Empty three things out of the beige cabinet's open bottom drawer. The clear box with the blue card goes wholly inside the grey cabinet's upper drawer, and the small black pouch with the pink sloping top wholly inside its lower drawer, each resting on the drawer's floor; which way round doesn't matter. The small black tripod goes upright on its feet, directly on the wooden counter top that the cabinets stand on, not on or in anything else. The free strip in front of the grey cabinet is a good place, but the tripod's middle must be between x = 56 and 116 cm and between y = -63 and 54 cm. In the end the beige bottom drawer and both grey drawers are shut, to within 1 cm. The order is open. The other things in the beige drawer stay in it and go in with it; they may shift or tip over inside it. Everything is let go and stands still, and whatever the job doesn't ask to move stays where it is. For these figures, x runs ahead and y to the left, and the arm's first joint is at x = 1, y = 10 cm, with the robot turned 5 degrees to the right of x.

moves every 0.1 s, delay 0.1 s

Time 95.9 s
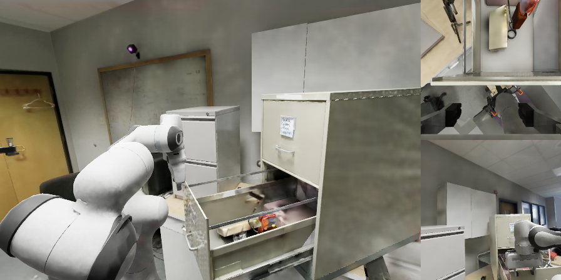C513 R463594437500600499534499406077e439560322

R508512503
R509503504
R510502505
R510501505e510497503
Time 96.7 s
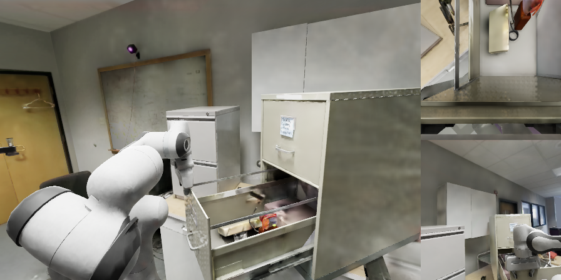C513 R470599439501600500535500406077e442558324

R531500513503500494500
R535500514503500493500
R538499515503500493500
R526499511503500496500
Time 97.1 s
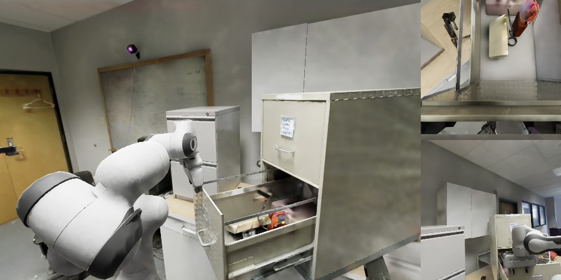C513 R482599443510599503535499406077e443554327

R526499511503500495500e514494507
R529499512503500494500e514494507
R532499513503500494500
R536499514503500494500
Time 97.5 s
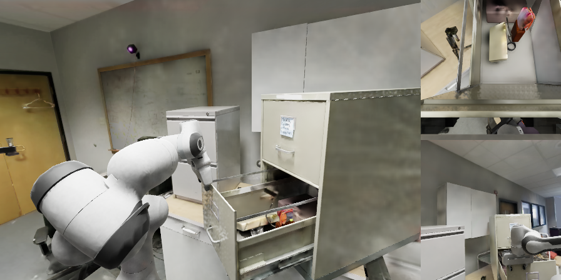C513 R492599447517598506535500406077e447550330

R536499514503500493500
R535498514503500492500
R537498515503500492500
R537498515504500492500
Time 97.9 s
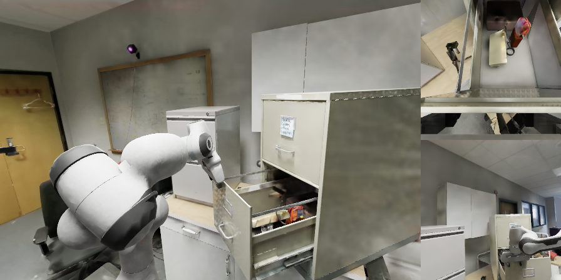C513 R505599452525596508535499406077e450545335

R536498515504500493500
R537497515504500493500
R538497515503500493500
R536497515504500493500
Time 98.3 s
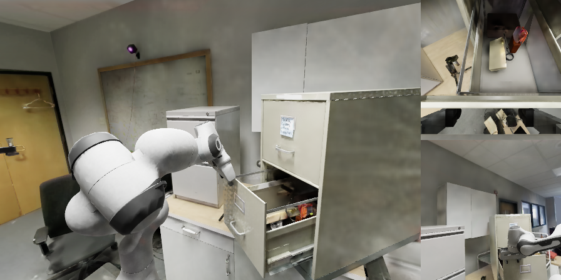C513 R518599457534593512535499406077e454540340

R537497515504500492500
R537496515504500492500
R537496515503500492500
R538496515503500493500
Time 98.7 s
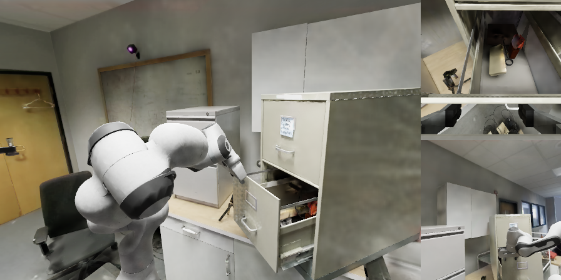C513 R531599462543589515535500406077e459536347

R539496515504500492500
R537496515504500492500
R537495515504500492500
R538495515503500493500
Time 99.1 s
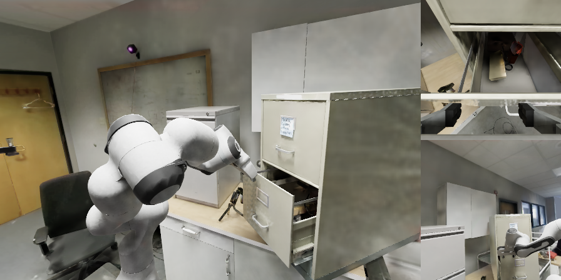C513 R544599467551584518535500406077e464534355

R535495514503500493500
R535495514503500495500
R534496514502500497500
R535497514
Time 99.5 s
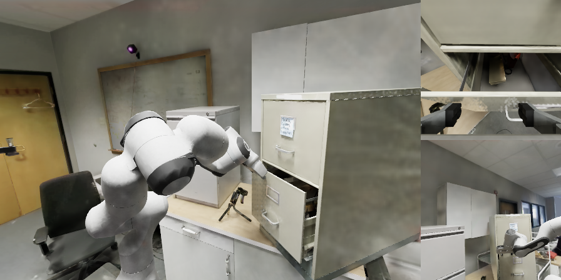C513 R557599471557580521535500406077e470533362

R534497514
R524497510
R515497507
R508498504
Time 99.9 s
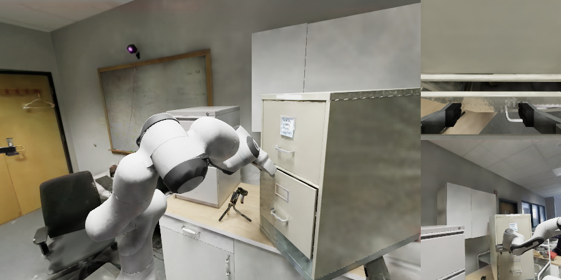C513 R568599475558579521535499406077e477535368

R507499504
R508499504
R508499504
R507499504
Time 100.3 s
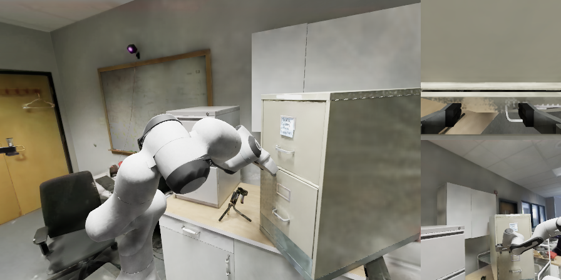C513 R569599476558579521535499406077e478536368

R507499504
R505499503
R503498502
R498498501
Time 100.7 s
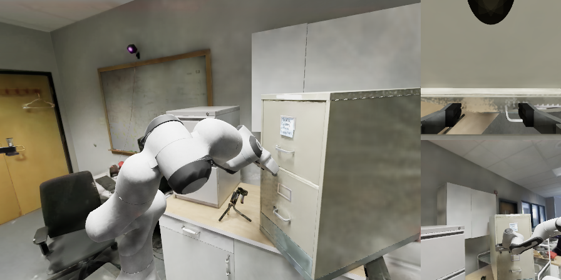C513 R570598476558579521535499406077e479536368

R493497499
R485490496
R479487492
R470475489
R462467486
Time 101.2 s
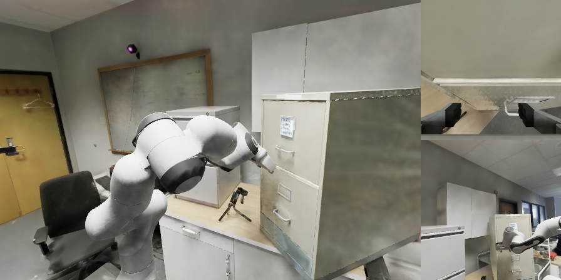C513 R565593474558579521535500406077e474534365

R462467486
R468474487
R484489494
R494498499
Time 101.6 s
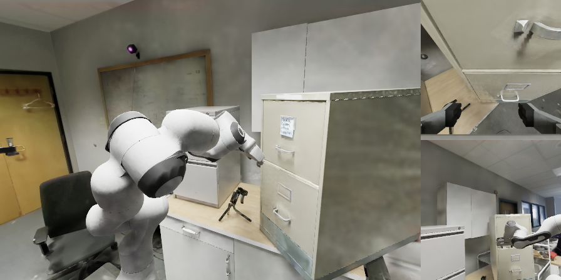C513 R552581469558579521534500406077e464532357

R500503502
R500501502
hold
hold
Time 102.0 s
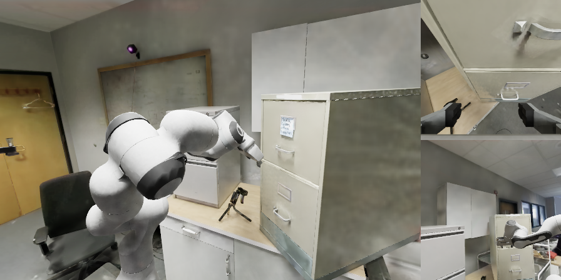C513 R551581469558579521535500406077e463532356

hold
hold
hold
hold
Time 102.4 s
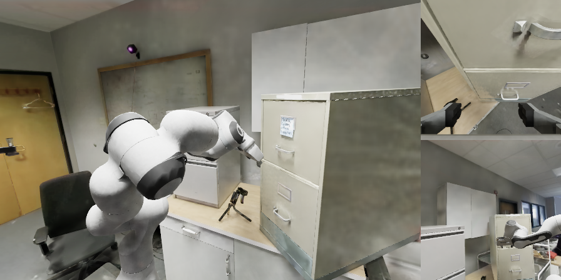C513 R551581469558579521535500406077e463532356

hold
hold
hold
hold
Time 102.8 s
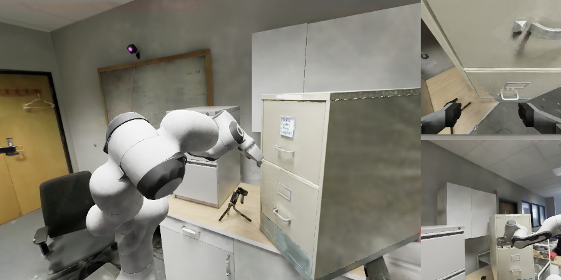C513 R551581469558579521535500406077e463532356

hold
hold
hold
hold
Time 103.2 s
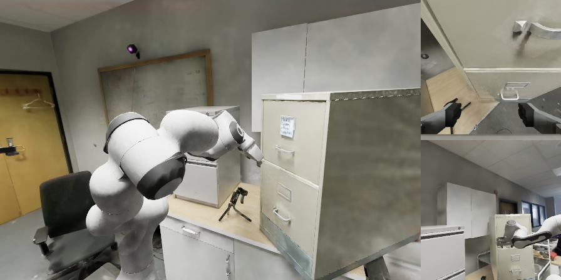C513 R551581469558579521535500406077e463532356

done
